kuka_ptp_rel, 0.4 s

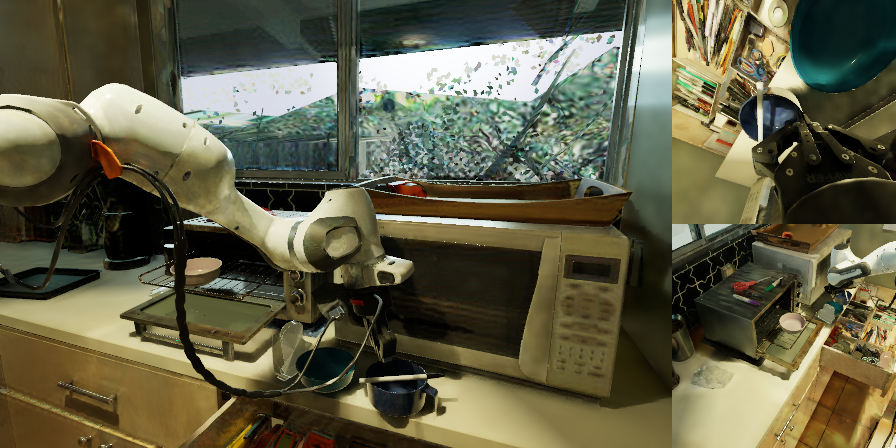R joints -22 36 -6 -87 -9 133 28, 653 -370 40, 5 -22 -97, 76 64 -10, 4. Camera 32 -610 437, 86 48 -18, 49 -87 -1

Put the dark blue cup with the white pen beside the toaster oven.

PTP_REL {A1 -0.08, A2 -3.09, A3 0.22, A4 1.63, A5 0.33, A6 -4.60, A7 -0.89}
GRIP(0.0)
